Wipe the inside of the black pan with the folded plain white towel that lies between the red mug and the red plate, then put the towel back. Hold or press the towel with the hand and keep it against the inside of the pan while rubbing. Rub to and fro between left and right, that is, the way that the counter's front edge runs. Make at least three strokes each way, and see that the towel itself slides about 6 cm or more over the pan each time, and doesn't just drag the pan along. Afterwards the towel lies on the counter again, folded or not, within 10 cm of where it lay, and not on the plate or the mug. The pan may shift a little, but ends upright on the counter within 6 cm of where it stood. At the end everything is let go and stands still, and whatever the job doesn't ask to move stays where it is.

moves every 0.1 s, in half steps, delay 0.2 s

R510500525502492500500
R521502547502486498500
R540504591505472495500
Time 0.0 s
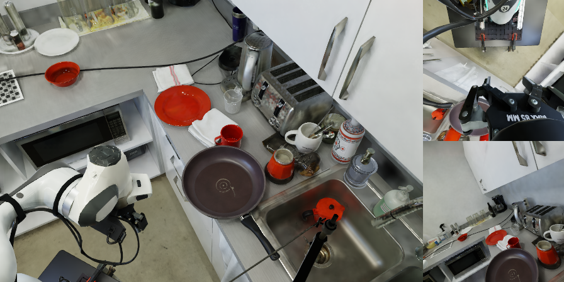C552 R441733357496600497411498546088e388640258

R556506627505462495500
R568510653505454495500
R578514666503450493500
R583518671503448493500
R585522673503446491500
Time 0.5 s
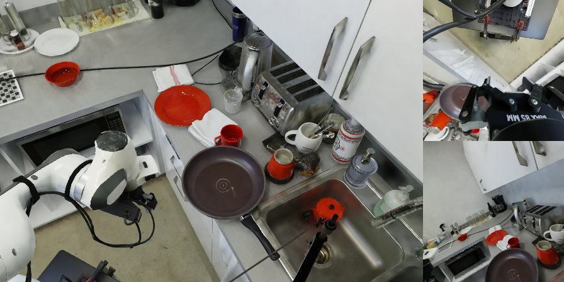C552 R448732377499600503404498526088e397635272

R587528673503446491500
R587530673503444491500
R585536673505444491500
R584540675507446491500
R580546676507446493490
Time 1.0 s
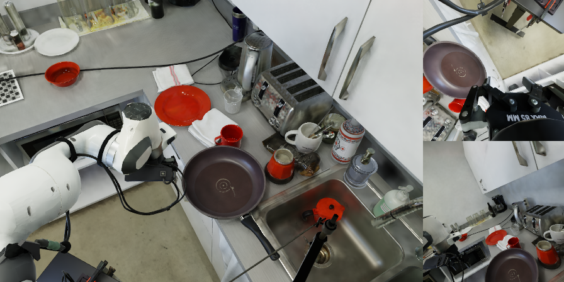C552 R463737409503600508401504490088e411633302

R576550677507446495490
R573556675509446495479
R575562675509446495487
R575568673509446495475
R575572673509448495484
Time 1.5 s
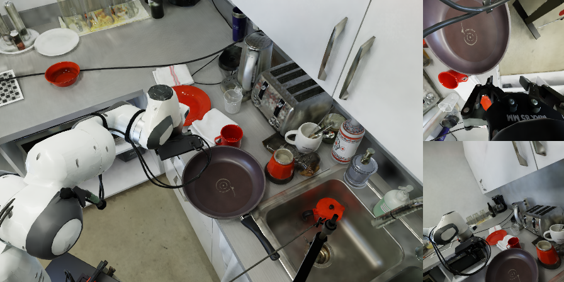C552 R476745438505599514410510458065e422642328

R572574667512450496475
R570576663512450496483
R557566635510460498487
R547554610508468501495
R529532572507480503500
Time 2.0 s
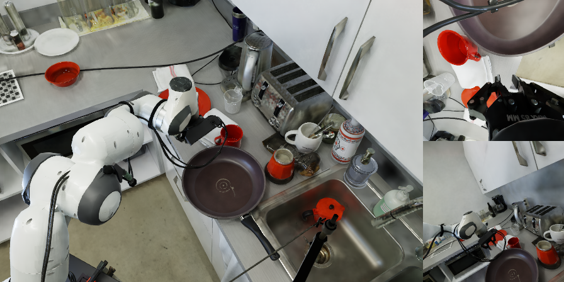C552 R487758463505598519427516434036e431658347

R515514544505488503500
R504500524503494504500
R498494512501496506500
R495494505501496506500
R494498503501496506500
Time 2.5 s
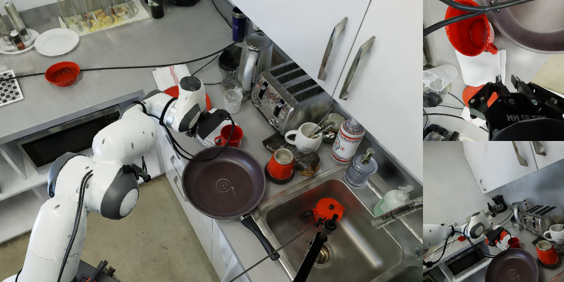C552 R491761470504598522431519430034e435667353

R496502501
R498504500
R498504500
hold
hold
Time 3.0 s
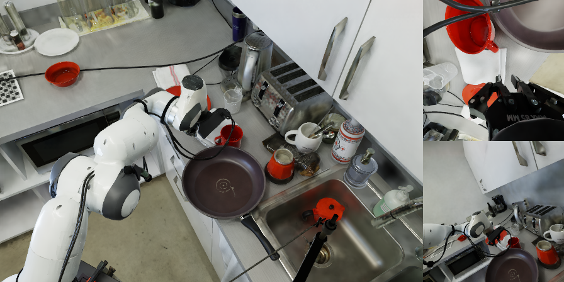C552 R490761470502598522432517429034e436668353

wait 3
R507520505
R512536510
R514538512
R516544514
R515540516
R515536516
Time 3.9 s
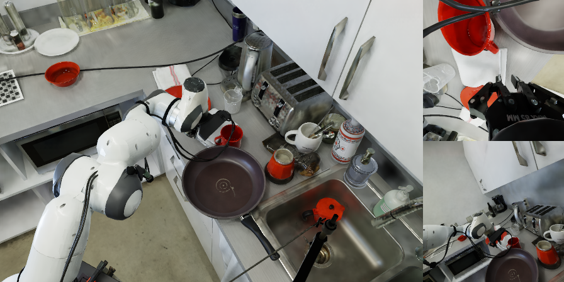C552 R491766471501598521431516429034e437670355

R513530516
R510524515
R508520515
R506520513
R506520511
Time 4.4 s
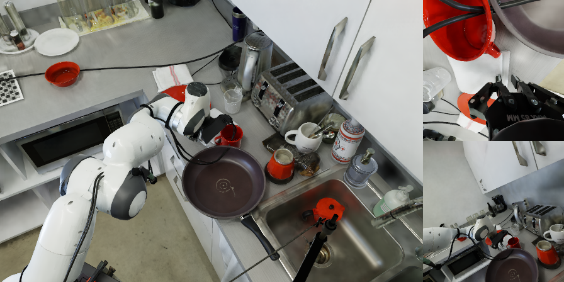C552 R492772471500598520431515429034e438674357

R506518511
R505516509504500497490
R505516509504500497490
R503518508504500497468
R501522504502500498476
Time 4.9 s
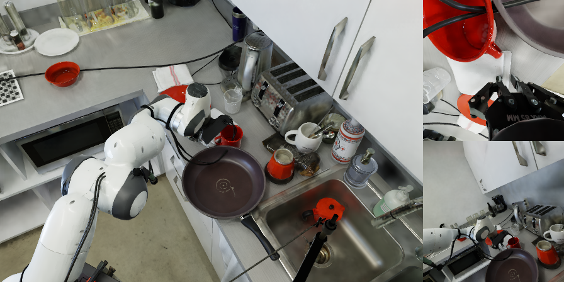C552 R493772472501598521431516429023e438675357

R501520504502500498478
R502520502502500498486
R502520502502500498490
R502520502502500498490
R502518502500500498490
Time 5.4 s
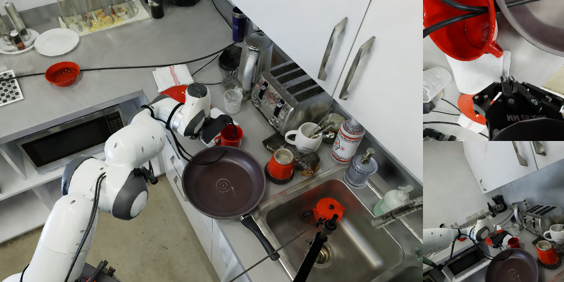C552 R492772473501598521431516429010e439676357

R502516500
R502516500
R502514500
R504512499
R504512499
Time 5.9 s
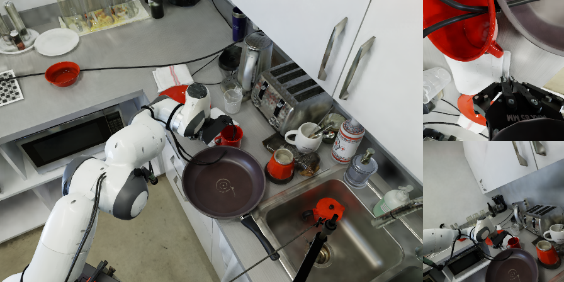C552 R492773473501598521431516429010e438675357

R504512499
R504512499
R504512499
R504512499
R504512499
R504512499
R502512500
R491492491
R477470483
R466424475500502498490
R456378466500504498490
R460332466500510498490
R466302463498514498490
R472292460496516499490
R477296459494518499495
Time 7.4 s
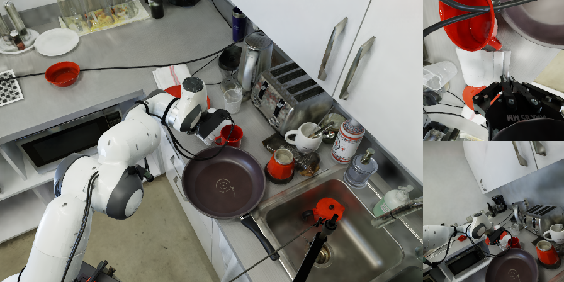C552 R489757473502597524430519431005e436668353

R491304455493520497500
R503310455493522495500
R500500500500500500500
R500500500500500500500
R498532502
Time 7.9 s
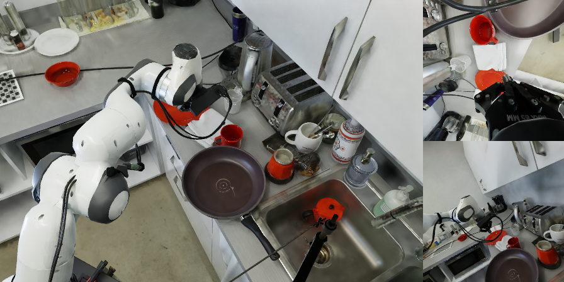C552 R486726470502597525426518436000e432658347

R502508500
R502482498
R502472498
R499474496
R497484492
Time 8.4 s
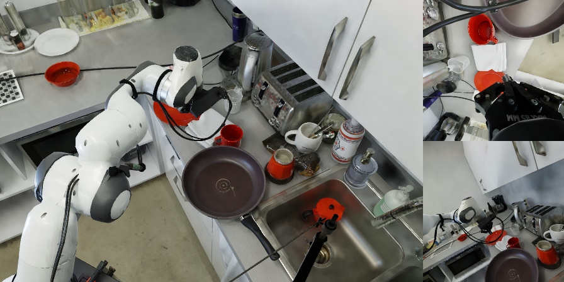C552 R486730472501597525426518435000e432659348

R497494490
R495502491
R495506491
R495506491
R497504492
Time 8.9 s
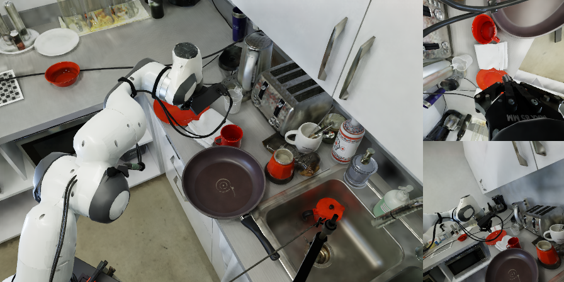C552 R486728471502597526426518436000e432658347

R497502494
hold
hold
hold
hold
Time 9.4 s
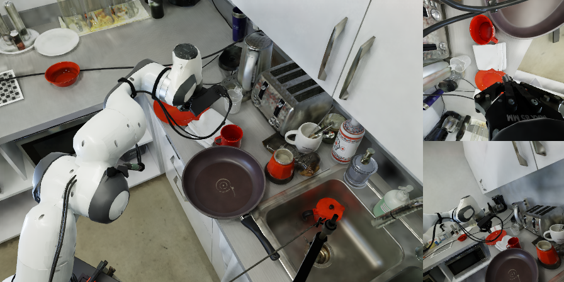C552 R486729471501597525426517436000e432658347

hold
hold
R504522501500498498514
R506544501498496498507
R510572502497492496518
R515592508499490494510
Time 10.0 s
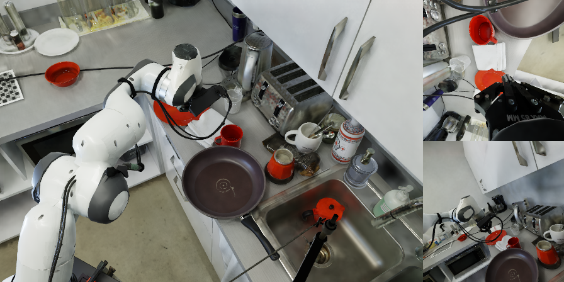C552 R485730470501597524425516436012e432658347

R521598515501488494511
R523604517501488492515
R523602519501486492513
R523598519501486492510
R523596521503488491500
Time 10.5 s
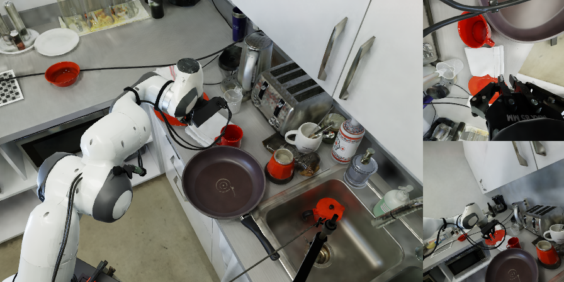C552 R486748469500598521428515432034e434662350

R523588521503492491500
R523580521503494491500
R521558519503494493500
R519548519503494493500
R519540517503494493500
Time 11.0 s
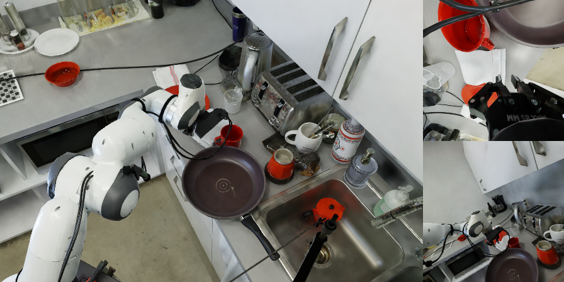C552 R487763469500598521429515431035e436667353

R519536519503494493500
R517534520503494493500
R517532520503494493500
R517530520503494493500
R517528518503494493500
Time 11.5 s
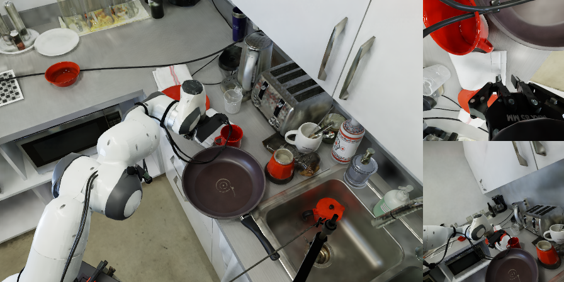C552 R487767470499598521430514431035e437669354

R517528518505494493500
R517524520505494491500
R517520518503494493490
R517516516503494493490
R517514516503494493469
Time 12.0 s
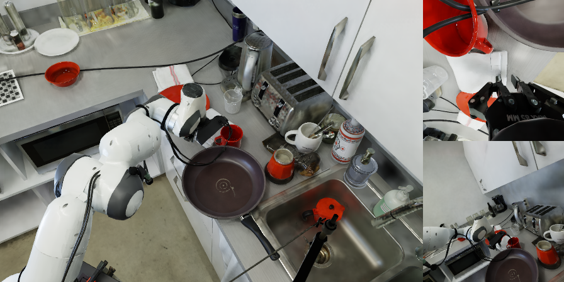C552 R488770470500598521430515430028e437670355

R517512516503494493476
R517512516503494493478
R515512516503494493487
R515512516503494493491
R514510514503496493491
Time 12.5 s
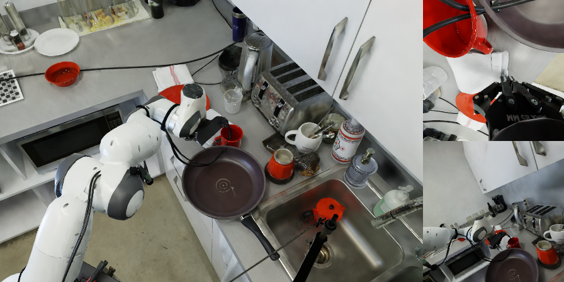C552 R488771470500598521430515430009e437671355

R512506512501498496491
R508502511
R505500507
hold
hold
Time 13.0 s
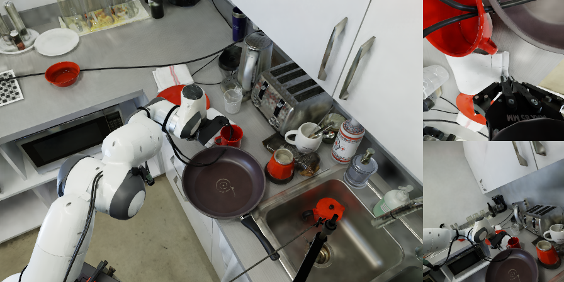C552 R490772472502597522432518429009e438672356

hold
R497498496
R497500494
R497500494
R497500494
R497500494
R497500494
R497500494
R497474496
R498448498
R498414500
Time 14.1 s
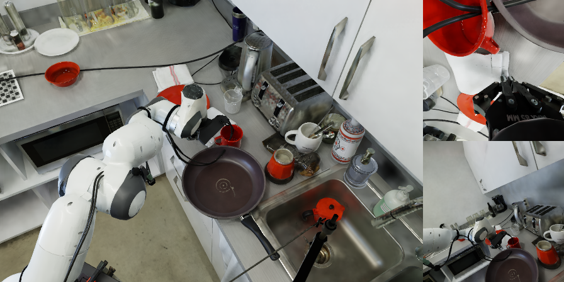C552 R490772472502597522432518429009e438672356

R498388500500504500491
R498356498502508500491
R497336496502512498491
R495322493500516498491
R493316493500518498491
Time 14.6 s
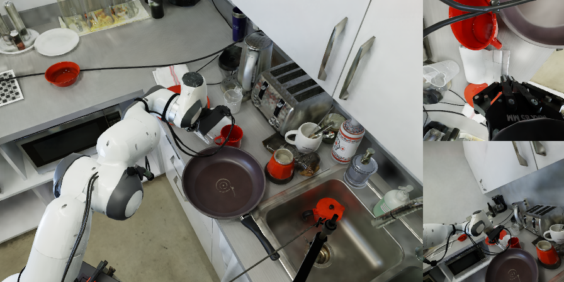C552 R490754473502597523431518430009e436668353

R495316491500518498491
R498318490500518498491
R526346460500520498491
R552372433502522498491
R582424398502522498491
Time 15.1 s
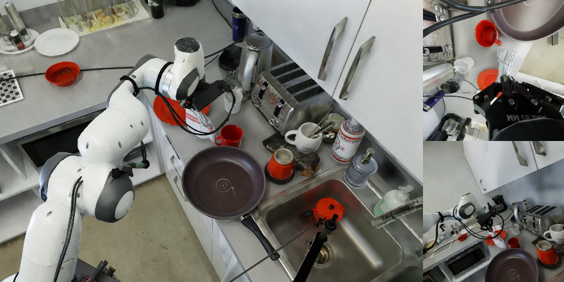C552 R490720470504597522424518437009e434660347

R598464374500520498491
R601492357500518500491
R597504352502516500491
R593506352504514501491
R587504355506514501491
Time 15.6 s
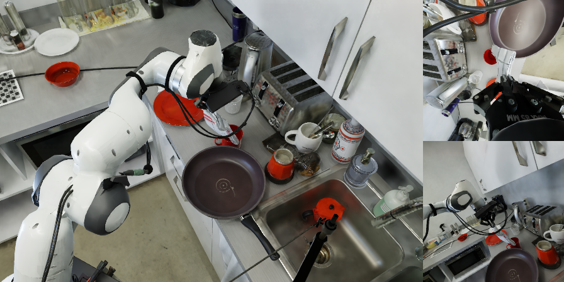C552 R510710449509598519417518447009e435652338

R575530367507512503491
R563556381509510503491
R523596412509506505491
R488624437507502507491
R438620449507500507491
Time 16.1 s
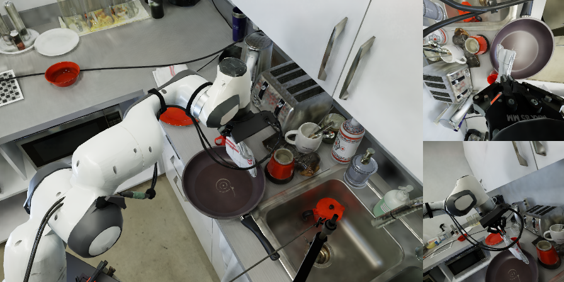C552 R528720423510598517413517454009e436646328

R401602450507500505491
R385588447507500505491
R374580445507500505491
R382586445509502505492
R391596448509504505492
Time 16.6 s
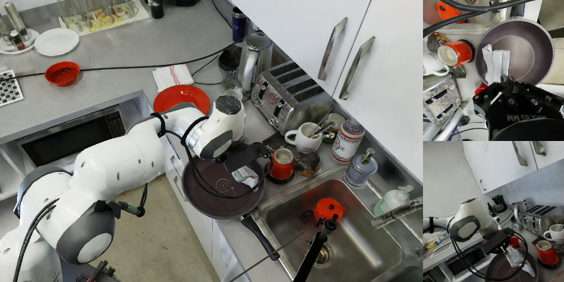C552 R514743414506599515413512452009e433642324

R412602457509504505492
R430604464507504503492
R452584479506504501492
R470566490508504501492
R486550502508504501492
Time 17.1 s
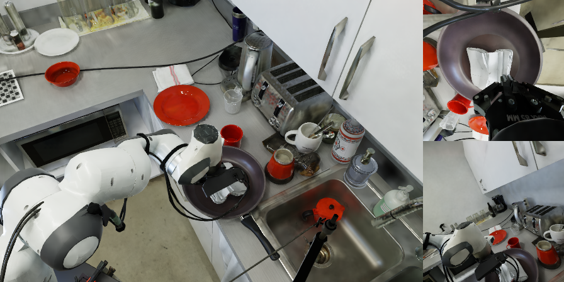C552 R500762406503599514412509452009e429640321

R495542507510504498492
R502526510508502499492
R502514510508502499492
R502504512508502499492
R504498512508502499492
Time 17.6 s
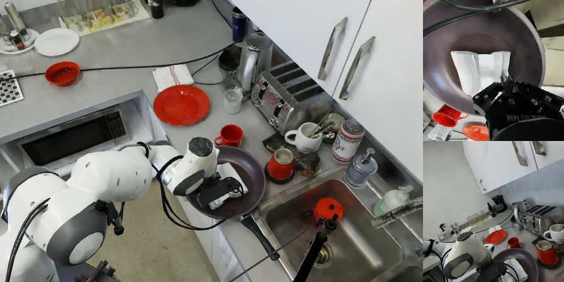C552 R498769405502599514412509453009e430641323

R504498512508502499492
R504498512508502499492
R503498510508502499492
R501500506
hold
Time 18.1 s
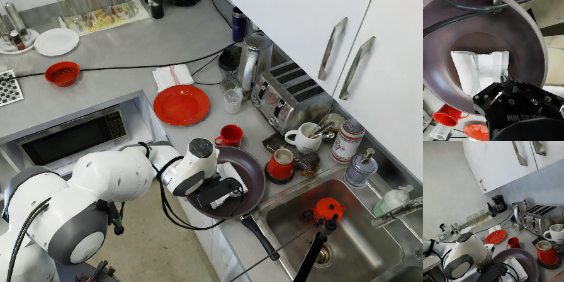C552 R498769406503599516412510454009e430641323

hold
hold
hold
hold
hold
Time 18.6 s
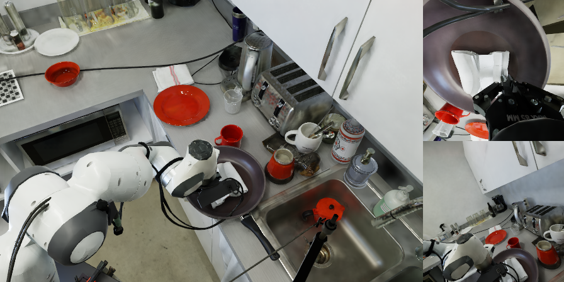C552 R498769407503598518412511454009e430641323

hold
R504490489
R509480480
R520480460
R529482441
R528486433
R524488434
R507488465
R489488496
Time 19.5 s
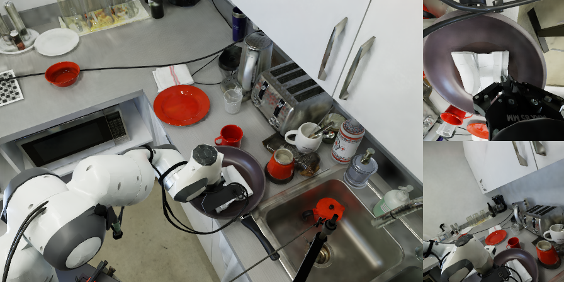C552 R504768400504598518412512454009e430640321

R469490535
R453492566
R445492587
R446492599
R462498585
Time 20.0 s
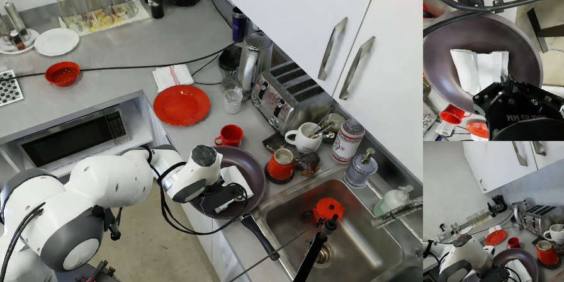C552 R497767407503598519412512453009e429640322

R478502566494504501492
R504504526494504499492
R521504493494502499492
R537502454494502499492
R553500425494502499492
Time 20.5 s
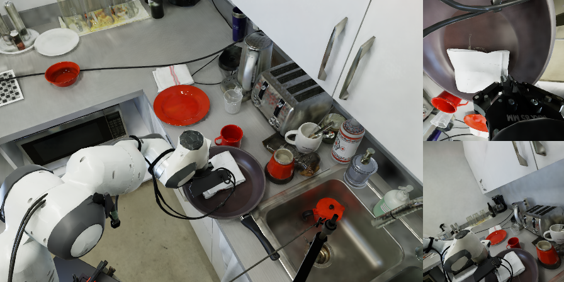C552 R492767416503598520412512454009e429641324

R560500402494500499492
R560496388
R544492402
R529488423
R503486465
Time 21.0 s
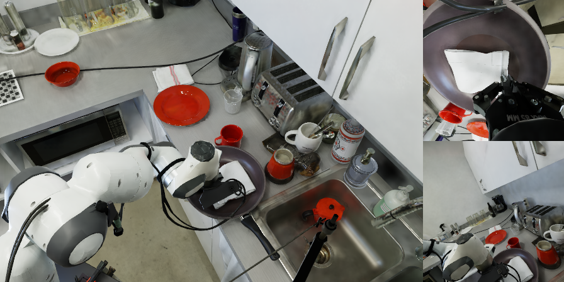C552 R503768402504598518412512454009e430641322

R486488498
R467490537
R453490566
R447492587
R446492599
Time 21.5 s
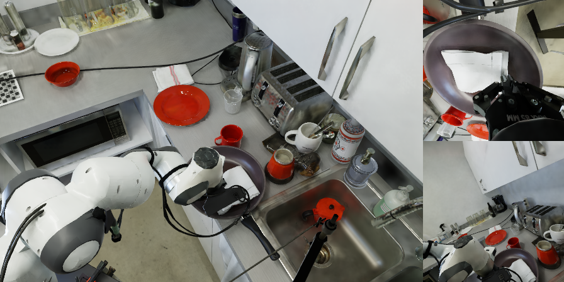C552 R500767403503598519412512453009e430640321

R462498585
R478502566494504501492
R504504526494504501492
R521504493494502499492
R537502454494502499492
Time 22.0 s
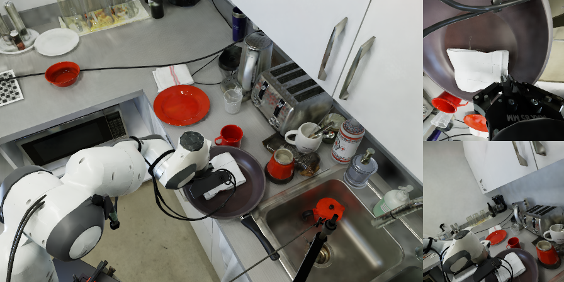C552 R492766416503598520412512454009e429641324

R551500425494502499492
R560500402494500499492
R560496388
R544492402
R529488423
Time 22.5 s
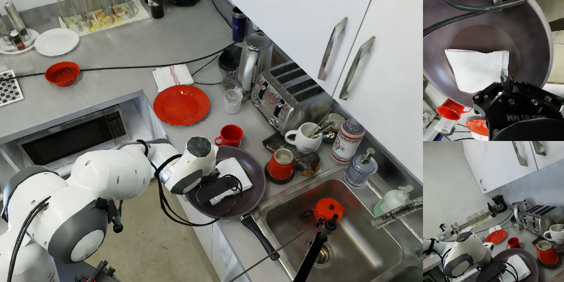C552 R501768404504598518412512454009e430641323

R503486465
R486488498
R467490537
R453492566
R447492587
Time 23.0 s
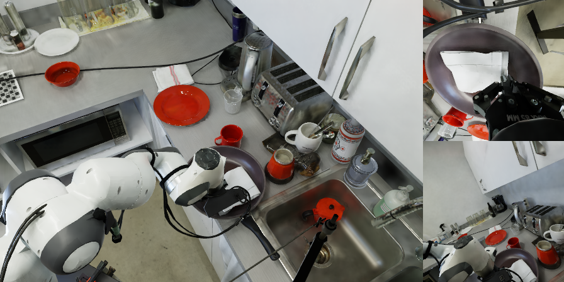C552 R503768399504598518412512453009e430640320

R448492599
R464498584
R478502566
R504504526494504501492
R519504493494504499492
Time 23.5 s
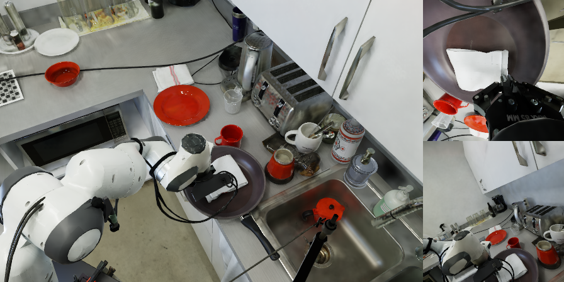C552 R492766415503598520412512453009e429641323

R538502456494502499492
R551500425494502499492
R560500402494500499492
R560496388
R544492402
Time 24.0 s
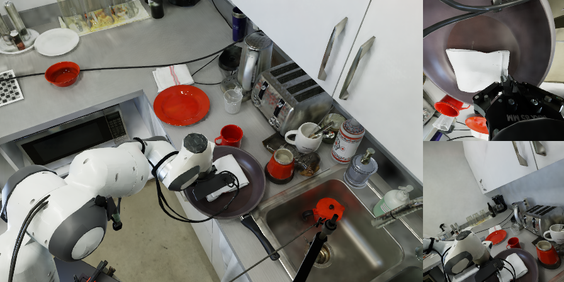C552 R498768410503598519412512454009e430641323

R529488423
R503486465
R486488498
R467490537
R453492566
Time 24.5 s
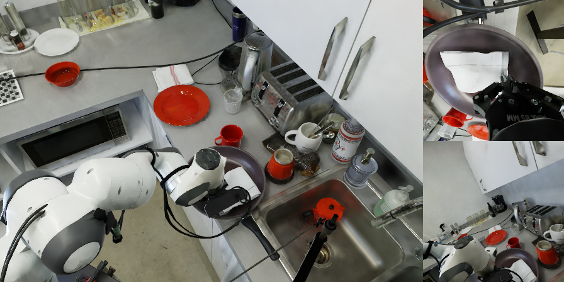C552 R504768398504598518412512454009e430640320

R447492587
R448492599
R464498584
R478502566496504501492
R496504537494504501492
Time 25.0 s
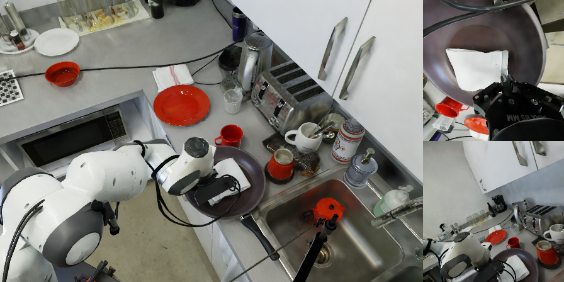C552 R493766412503598520412512453009e429640323

R507504519494504499492
R511502506494502499492
R510502502494502499492
R509500503494502499492
R509500503494502499492
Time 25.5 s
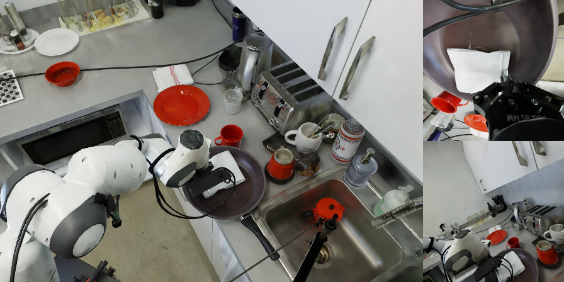C552 R492767417503598520412512454009e429642325

R508500501494502501492
R506502501
R504502499
hold
hold
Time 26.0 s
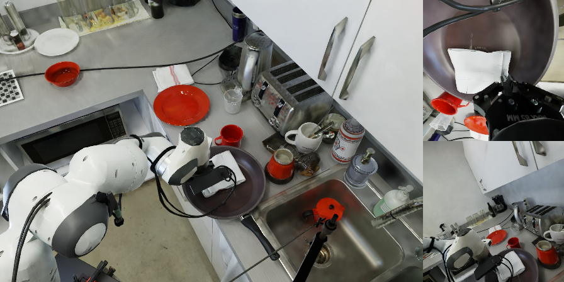C552 R493767417503598517412511455009e430642326

hold
hold
hold
hold
hold
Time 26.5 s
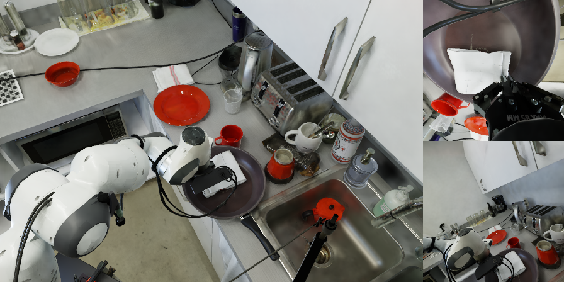C552 R493767417503598517411511455009e430642326

R500472502502506500492
R503446504504514499492
R507398507506530499492
R507358509510540500492
R507330507512548500492
R507316505512552500492
R505316507512556500492
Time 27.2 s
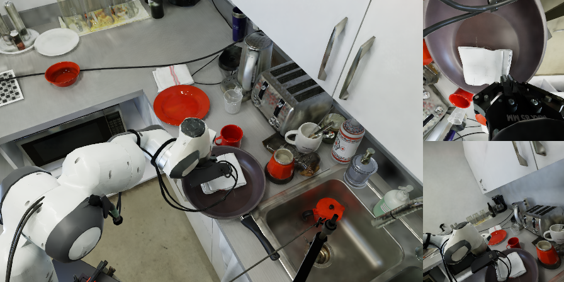C552 R496751420506598521405512471009e426639321

R502322514512556500492
R502342540514560500492
R503362562514562502492
R505400600514562502492
R506430633514562502492
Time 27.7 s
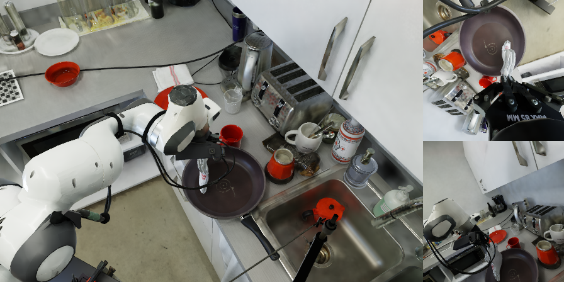C552 R498716426516595525402513513009e421636316

R509466663512560502492
R510494685512558502492
R514512696512556502492
R517516700512554502492
R518528694512554502492
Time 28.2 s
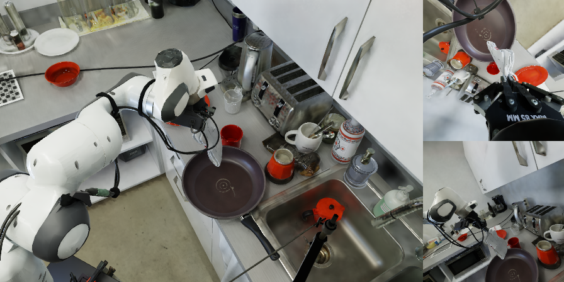C552 R498709452525593526414510550008e424644329

R518536685510554500492
R516572641508538497492
R514604601503520495492
R498620569501508496492
R490618554
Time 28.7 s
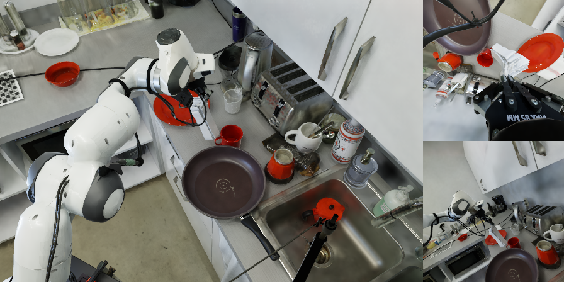C552 R499718475530593523430505571008e430659349

R470602557
R455592562503498495492
R446588567503498493492
R442590568501496494492
R458598553501496494492
